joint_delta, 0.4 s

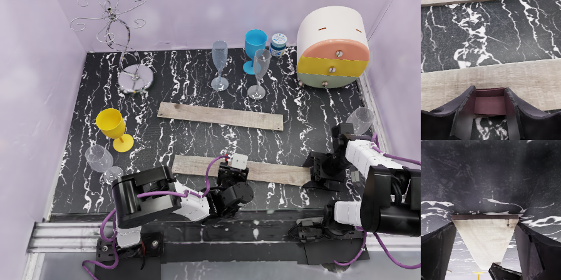R joints -11 73 30 -47 -10 91, 172 -275 12, 3 16 -99, -98 20 0, 69. L joints -78 107 38 36 -56 -26, 210 -33 35, 91 -27 -31, -30 -95 -4, 36. Camera -174 47 962, 47 -1 -88, -8 -100 -3

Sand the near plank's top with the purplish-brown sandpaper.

R501512483528510511481 L544456427479472512464
